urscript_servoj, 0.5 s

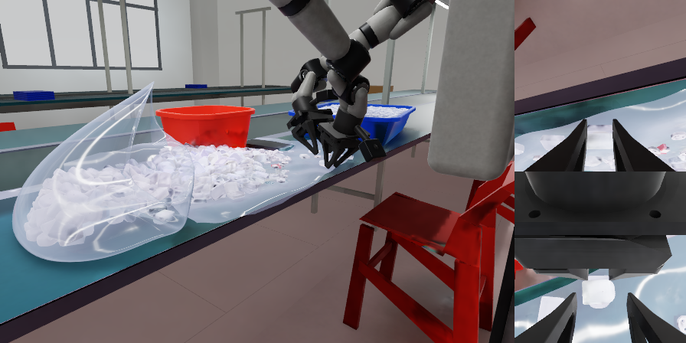R joints -50 36 -74 -69 -2 -52 -79, 306 -114 40, -59 22 -78, 34 94 1, 41. L joints -67 5 -113 -101 -59 10 -55, 274 -105 14, 35 -12 -93, 33 94 0, 21. Camera -100 601 213, 62 -73 -27, -76 -65 0
servoj([-0.8780, 0.6275, -1.2894, -1.2026, -0.0333, -0.9074, -1.3866]) # right
rq_move(139) # right
servoj([-1.1702, 0.0942, -1.9676, -1.7559, -1.0308, 0.1830, -0.9600]) # left
rq_move(195) # left

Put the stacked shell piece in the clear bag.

servoj([-0.9225, 0.5703, -1.2654, -1.0483, 0.0627, -1.0003, -1.4866]) # right
rq_move(140) # right
rq_move(222) # left
